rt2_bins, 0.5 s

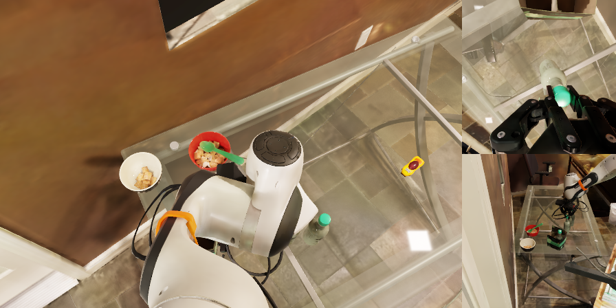R 504 -172 161, -3 -2 -100, 100 -2 -3, 26. Camera 266 -104 958, 45 1 -89, 2 -100 -1

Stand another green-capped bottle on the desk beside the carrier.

0 128 128 123 127 128 129 255
